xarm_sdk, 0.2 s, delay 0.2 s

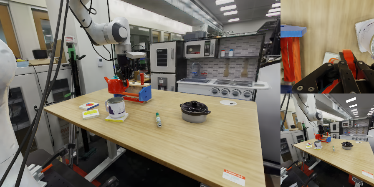R 608 117 166, -1 -1 -100, -100 -4 1, 13. Camera -20 -415 348, 79 55 -29, 55 -83 -6
arm.set_servo_cartesian([608.3, 116.9, 166.1, 179.2, -0.4, -87.8])
arm.set_gripper_position(129)

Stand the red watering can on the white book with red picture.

arm.set_servo_cartesian([614.0, 144.8, 106.3, 180.2, -0.2, -87.8])
arm.set_gripper_position(0)
